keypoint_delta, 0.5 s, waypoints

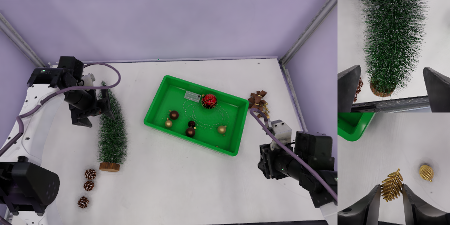R 313 635 109, -12 88 46, 97 0 25, 29. L -246 642 266, 18 98 11, 95 -20 24, 87. Camera 758, 0 91 41, 100 0 0

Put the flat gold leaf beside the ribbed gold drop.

R548514459551500517496500495 L500502501500501497500500497
